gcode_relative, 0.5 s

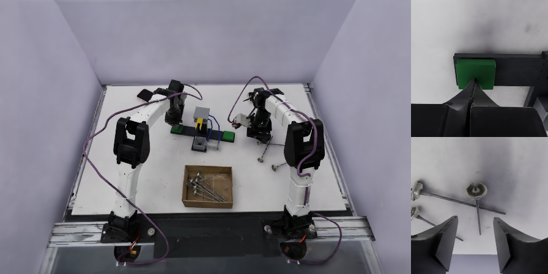R 380 -253 65, -4 3 -100, 99 -14 -5, 50. L 467 145 42, 30 -6 -95, -18 -98 0, 0. Camera -158 15 926, 53 -1 -85, -2 -100 0

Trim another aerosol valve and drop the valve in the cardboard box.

T1 G91 G1 X0.8 Y0.1 Z0.1 A0.1 B0.2 C-0.2 S50.5
